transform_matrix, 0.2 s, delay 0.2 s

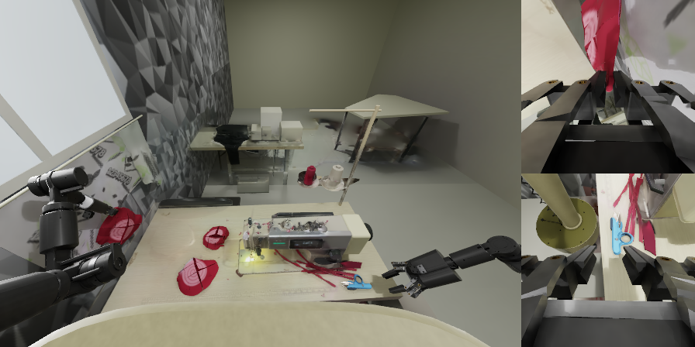R 393 -500 96, 3 57 -82, 100 -5 0, 39. L 639 673 231, 47 19 -86, 26 90 34, 9. Base. Camera 112 -1 844, 80 0 -61, 0 -100 0
right matrix: 0.045 0.999 0.026 0.393 0.820 -0.052 0.571 -0.500 0.571 -0.004 -0.821 0.096; gripper: 0.039
left matrix: -0.841 0.260 0.474 0.639 0.386 0.903 0.189 0.673 -0.378 0.342 -0.860 0.231; gripper: 0.009
base: 0.000 0.000 0.000

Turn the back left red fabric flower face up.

right matrix: 0.044 0.999 0.028 0.393 0.819 -0.051 0.571 -0.500 0.572 -0.002 -0.821 0.095; gripper: 0.038
left matrix: -0.841 0.261 0.474 0.639 0.386 0.903 0.189 0.673 -0.378 0.342 -0.860 0.231; gripper: 0.007
